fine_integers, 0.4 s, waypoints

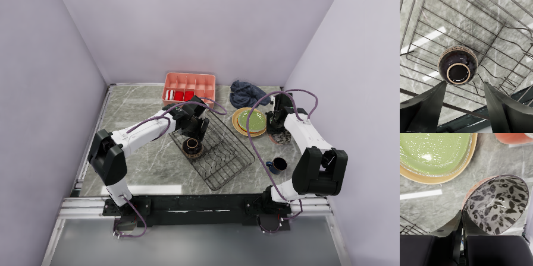R 321 -349 123, 42 -12 -90, -10 -99 8, 4. L 284 14 150, 36 -27 -89, -43 -90 10, 68. Camera -126 10 857, 51 -2 -86, -1 -100 2
32103,-34945,12282,29651,-1260,6638,378,28379,1408,14992,28148,-6003,6199,6750

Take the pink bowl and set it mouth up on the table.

30995,-38176,8962,28320,-996,5569,0,28048,2287,14659,28919,-7075,6155,6834
